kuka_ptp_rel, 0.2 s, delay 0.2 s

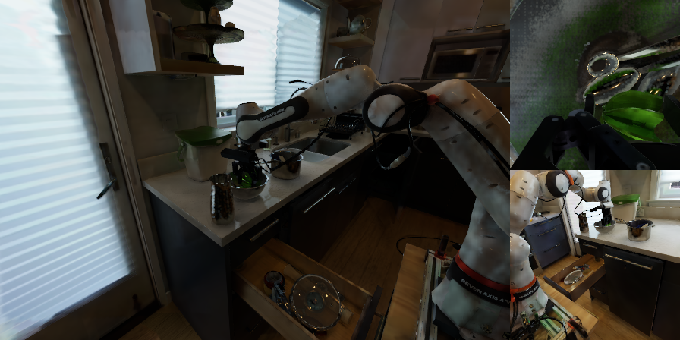R joints 6 42 -1 -72 1 115 84, 745 64 38, 0 0 -100, 99 17 0, 69. Camera 172 651 443, 62 -69 -38, -74 -67 1

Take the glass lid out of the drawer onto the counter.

PTP_REL {A1 -0.72, A2 -5.79, A3 0.77, A4 -5.07, A5 0.49, A6 -0.22, A7 -3.30}
GRIP(68.7)
